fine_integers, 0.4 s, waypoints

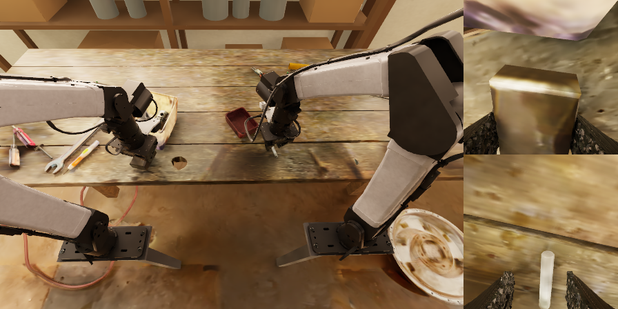R 282 -149 24, 3 1 -100, 23 -97 -1, 38. L 242 259 34, 9 10 -99, -29 -95 -12, 49. Camera -89 0 555, 54 -2 -84, -2 -100 1
28197,-14925,2371,-31111,-3559,-451,3815,24223,25926,3426,-29994,4456,-1099,4868

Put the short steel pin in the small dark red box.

27790,-15372,1598,-31225,-3436,-94,3884,24898,26562,3484,-29751,4085,-1456,592
